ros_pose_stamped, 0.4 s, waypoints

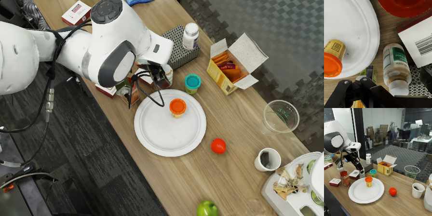R 699 146 72, 33 -9 -94, 21 98 -2, 68. Camera 468 -210 833, 20 32 -93, 84 -54 0
pose: {position: {x: 0.6995, y: 0.1463, z: 0.0719}, orientation: {x: 0.102, y: 0.980, z: -0.027, w: 0.170}}
gripper: {position: 0.0682}

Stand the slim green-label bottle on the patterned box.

pose: {position: {x: 0.7111, y: 0.1470, z: 0.0649}, orientation: {x: 0.106, y: 0.979, z: -0.020, w: 0.172}}
gripper: {position: 0.0637}
